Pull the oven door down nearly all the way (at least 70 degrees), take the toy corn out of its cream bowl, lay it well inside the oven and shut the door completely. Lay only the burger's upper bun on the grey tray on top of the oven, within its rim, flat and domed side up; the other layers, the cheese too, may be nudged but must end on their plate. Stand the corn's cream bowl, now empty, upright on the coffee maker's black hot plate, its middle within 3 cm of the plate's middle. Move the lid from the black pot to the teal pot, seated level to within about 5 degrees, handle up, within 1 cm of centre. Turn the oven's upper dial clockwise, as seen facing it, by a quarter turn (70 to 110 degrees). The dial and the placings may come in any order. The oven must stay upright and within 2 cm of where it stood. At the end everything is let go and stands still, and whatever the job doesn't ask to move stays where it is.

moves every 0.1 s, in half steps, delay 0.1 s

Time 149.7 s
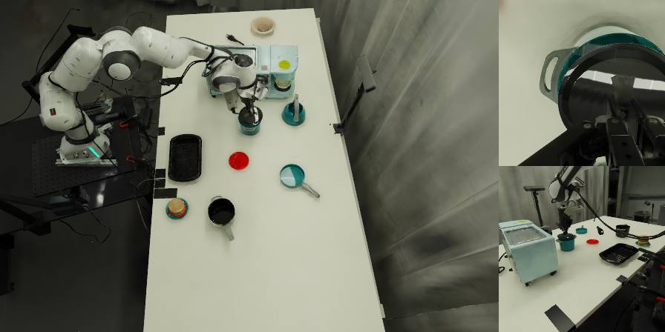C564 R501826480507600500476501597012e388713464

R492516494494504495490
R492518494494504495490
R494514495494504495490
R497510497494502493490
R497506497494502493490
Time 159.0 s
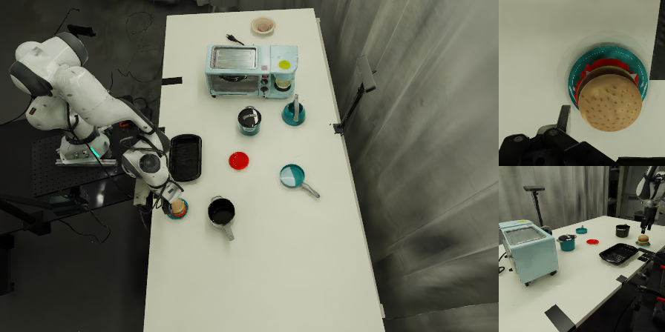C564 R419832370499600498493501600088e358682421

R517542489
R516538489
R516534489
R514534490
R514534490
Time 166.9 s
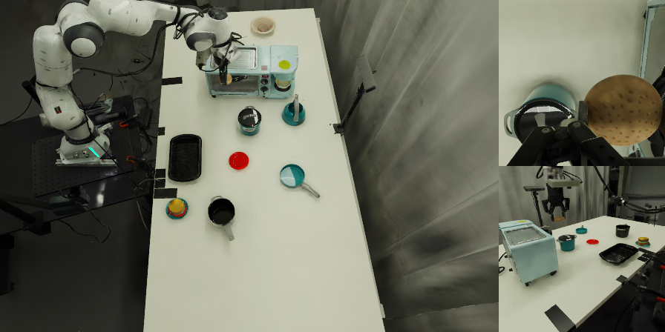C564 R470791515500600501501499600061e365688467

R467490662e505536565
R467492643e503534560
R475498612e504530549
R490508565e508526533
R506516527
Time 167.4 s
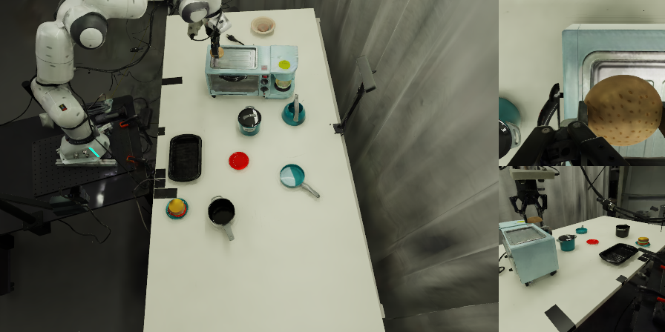C564 R461785541500600500501500600061e362691476

R516522504
R516522499
R511522503
R508520506
R507518508
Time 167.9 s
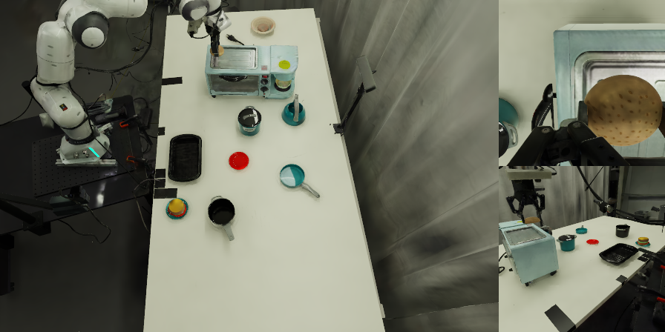C564 R462787540500600499502501600061e363692478

R506512507
R504506505
hold
hold
R498496499
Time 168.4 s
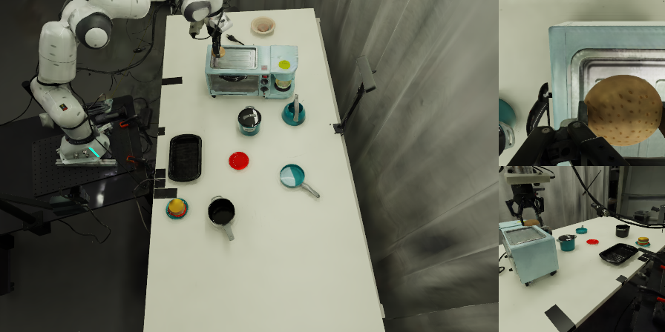C564 R463789541500600499502501600061e364694479

R498496499
R496498499
R496498499
R496498499
R496498501
R494498502
R494498502
R509512510
R524526518
R539544526
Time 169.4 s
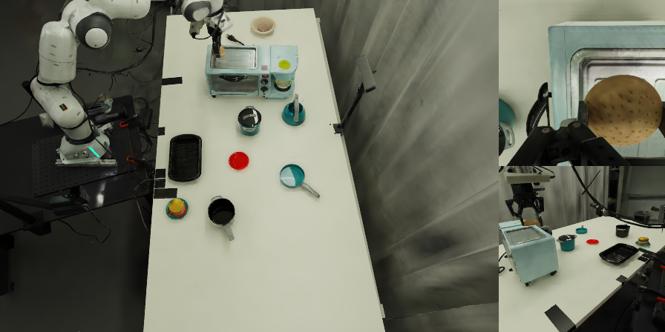C564 R463789541500600499502501600061e365695480

R549556531
R549558531
R541558527
R533550521
R526542517
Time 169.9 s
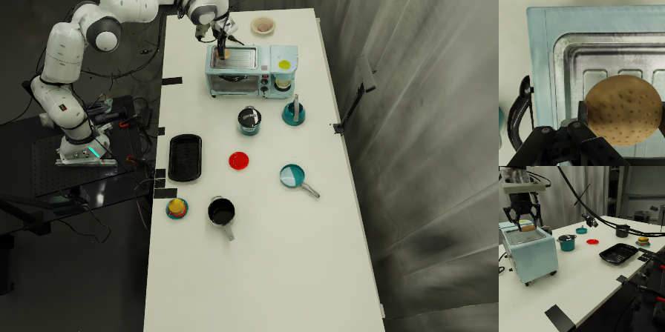C564 R469797545499600499503501600061e370701482

R523534514
R519524513
R515522510
R515524510
R515526508
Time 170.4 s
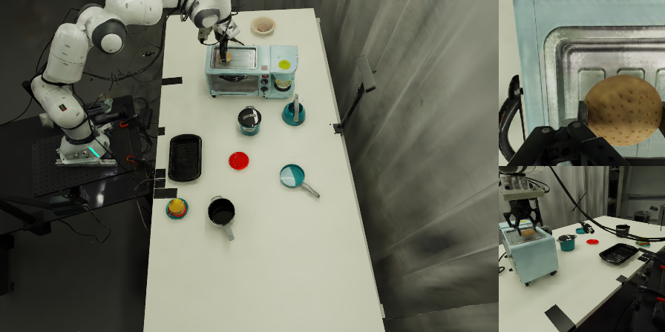C564 R469801545498600499503501600061e372704484

R515530510
R515524510
R518520511
R518514511
R518512511503498495490
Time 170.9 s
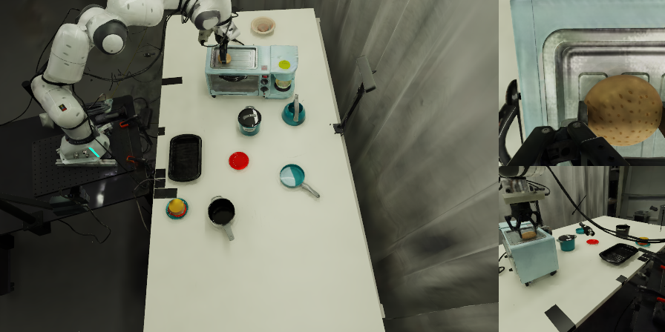C564 R469803545498600498503502600061e372705484

R517510509503498495490
R515512510
R513510509
R510508505
R506504505
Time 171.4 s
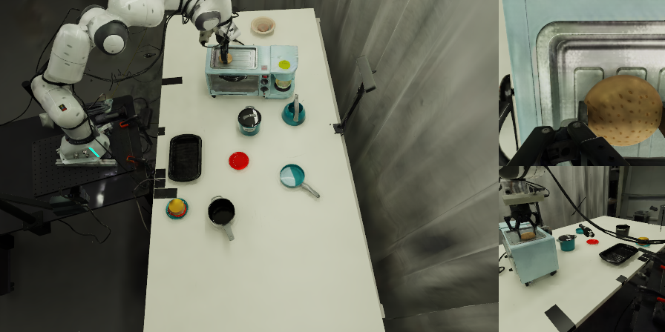C564 R471804546500600499502501600061e373706485

R502502501
hold
hold
hold
R499502498500500500519
R499502498500500500519
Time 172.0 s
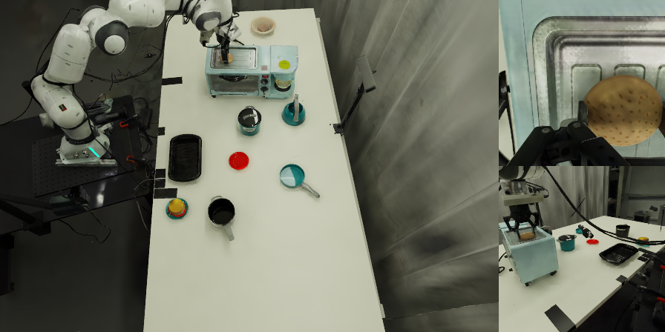C564 R471804547500600500502500600061e373707485

R499502498500500500519
R499500498500500500513
hold
R498494499
R498494499
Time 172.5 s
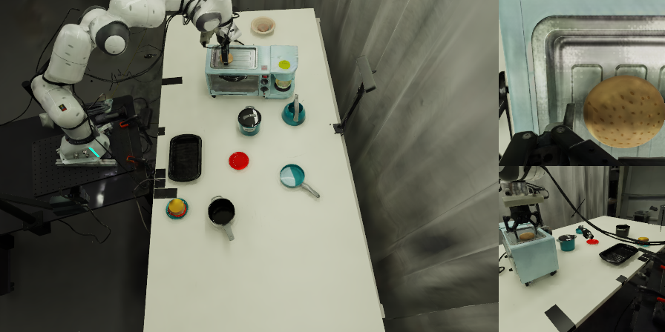C564 R472805547500600500502500600080e373706485

R498494499
R498496499
R498496499
R498496499
R498496499
R498470499
R498444499
R487412491
R473388481
R453378462497500503505
R435376448497500503505
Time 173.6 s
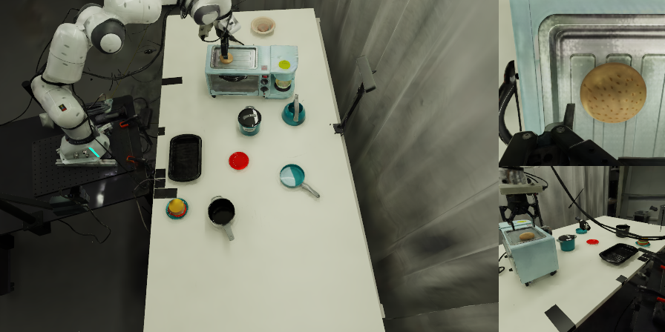C564 R471791547501600502502498600082e370701482

R424388441495500504506
R419402437493500504500
R435440448490498503500
R453472460490498501500
R470500469490498501500
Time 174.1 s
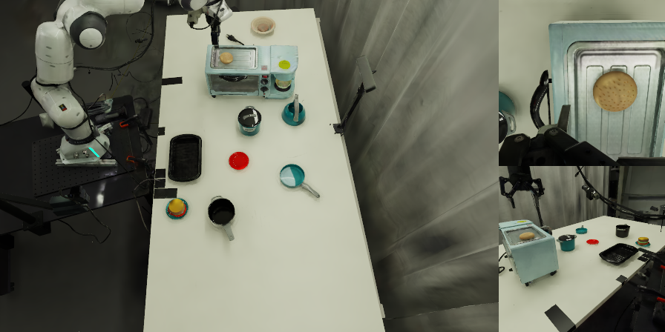C564 R462771541500600504502496600087e362690475

R482514476490498501500
R489516478489500499500
R492510481489500499500
R494504487491500498500
R496500493
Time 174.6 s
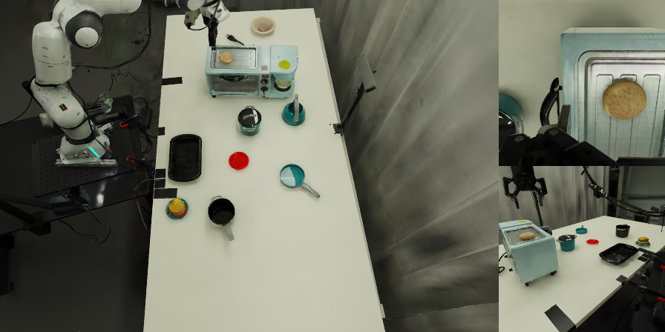C564 R461774538499600501501499600087e360688474

R497496497
R497496497
R497496497
hold
hold
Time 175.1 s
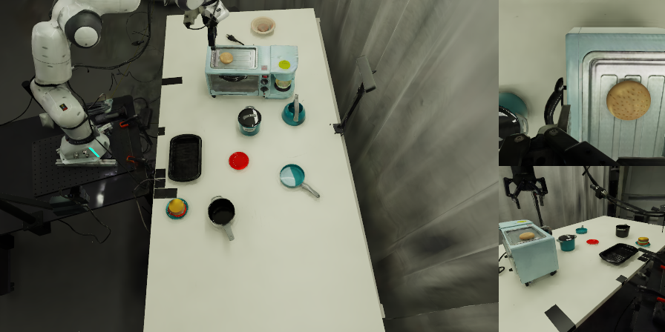C564 R460773538500600499502501600087e360688475

hold
hold
hold
hold
hold
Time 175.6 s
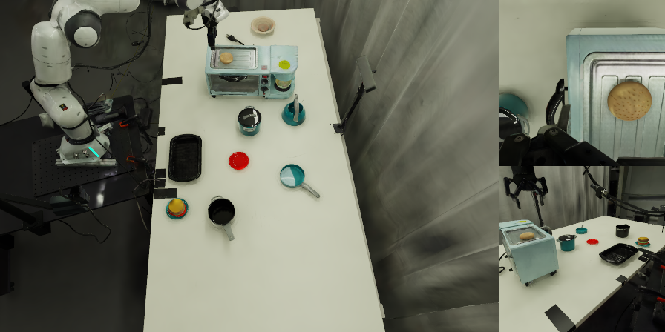C564 R460773538499600499502501600087e360688474

hold
hold
hold
hold
hold
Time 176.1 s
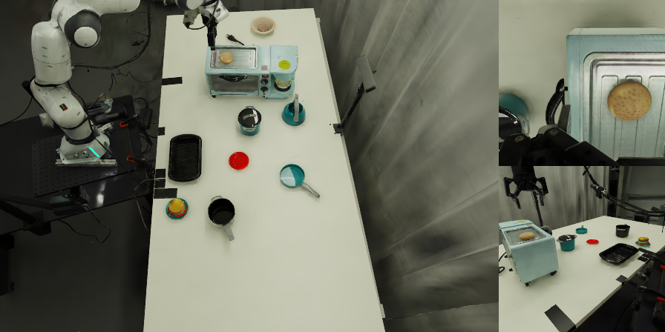C564 R460773538499600499502501600087e360688474

hold
hold
hold
hold
hold
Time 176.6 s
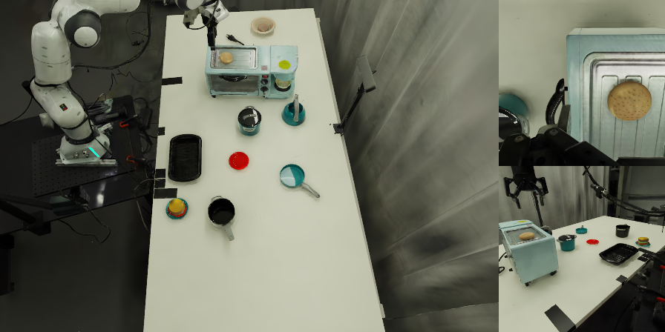C564 R460773538499600499502501600087e360688474

done
